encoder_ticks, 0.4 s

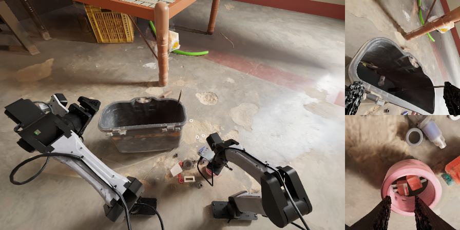R joints 22 78 41 -52 0 -31, 182 -156 44, 0 0 -100, 80 -60 0, 30. L joints 58 74 106 -84 52 -10, 236 361 427, 87 -9 -49, 34 -62 71, 94. Camera -101 56 850, 62 2 -78, 4 -100 1
2298,2938,2511,1455,2048,1693,30,2712,2895,3260,1098,2643,1939,94

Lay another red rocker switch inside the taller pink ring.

2298,2935,2538,1404,2047,1699,25,2712,2895,3260,1098,2643,1939,94
